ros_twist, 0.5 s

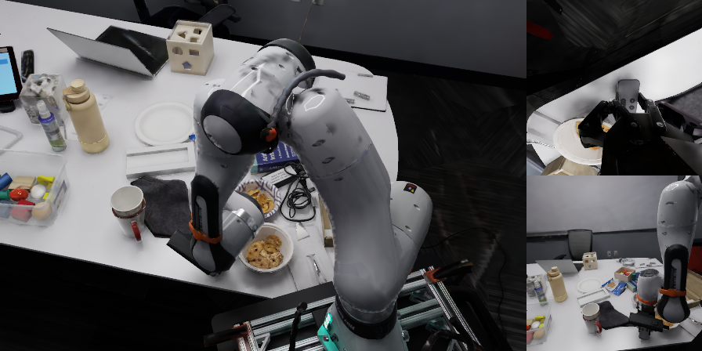R 316 247 26, 2 -2 -100, 81 59 0, 46. Camera -365 333 1159, 62 -20 -76, -29 -96 1

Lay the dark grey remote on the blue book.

twist: {linear: {x: 0.099, y: -0.023, z: 0.117}, angular: {x: 0.01, y: 0.01, z: 0.09}}
gripper: {position: 0.006}
